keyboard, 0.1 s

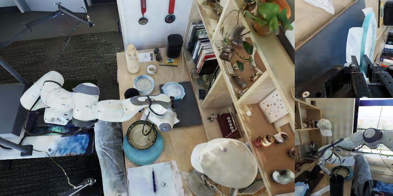R 165 1208 608, 20 57 80, 18 -82 54, 15. Camera 1273, 0 89 46, 100 0 0

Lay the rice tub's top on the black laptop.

> z15
